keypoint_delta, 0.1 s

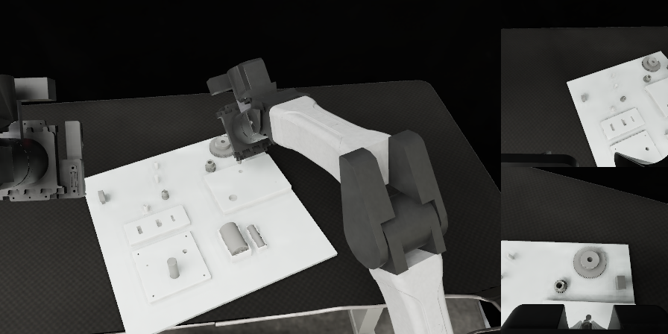R -20 635 644, -32 73 61, 89 0 46, 10. L -283 497 438, -5 68 74, 100 0 6, 74. Camera 711, 0 72 70, 100 0 0

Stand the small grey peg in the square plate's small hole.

R483481461499500497480500491 L500500500
